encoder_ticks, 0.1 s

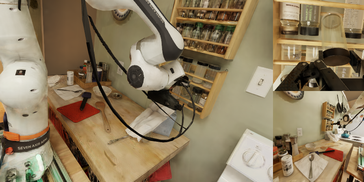R joints -16 -12 -12 -143 134 139 -155, 572 -212 339, 99 2 -16, -3 100 -7, 50. Camera -83 -518 522, 69 62 -37, 71 -68 19
1869,1907,1909,420,3573,3630,288,50

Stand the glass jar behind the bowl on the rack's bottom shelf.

1874,1950,1912,447,3575,3627,292,10
